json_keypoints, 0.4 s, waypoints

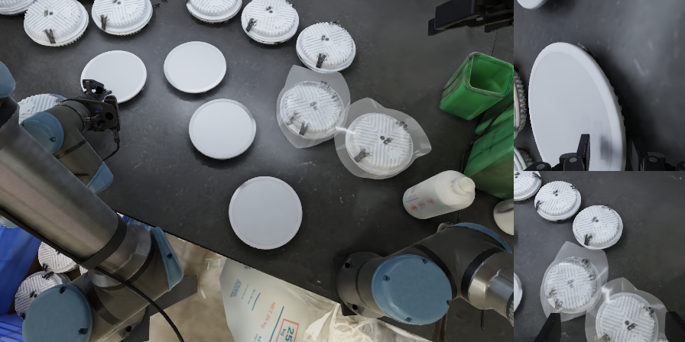R 377 -351 437, 50 3 -87, 4 -100 -2, 87. L 552 354 34, 70 -6 -71, -70 6 -71, 37. Camera 60 -9 757, 32 -6 -95, -8 -100 4
{"right": {"points": [317.1, -355.3, 540.5, 374.9, -297.8, 437.3, 378.8, -405.1, 435.7]}, "left": {"points": [467.5, 361.7, 118.6, 531.8, 356.1, 13.4, 572.3, 352.5, 54.1]}}

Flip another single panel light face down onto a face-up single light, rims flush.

{"right": {"points": [317.1, -355.3, 540.5, 374.9, -297.8, 437.4, 378.8, -405.2, 435.7]}, "left": {"points": [469.3, 362.0, 118.0, 546.8, 355.3, 26.0, 561.0, 354.0, 40.3]}}
